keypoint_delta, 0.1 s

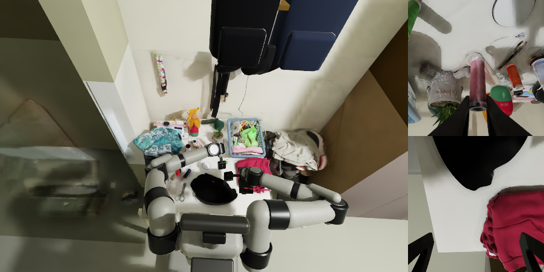R 232 1067 436, 0 100 -1, 4 1 100, 89. L 95 1106 662, -19 87 45, -97 -8 -24, 17. Camera 1215, 2 82 57, 100 -3 0

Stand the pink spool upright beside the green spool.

L481492525500497501472498495
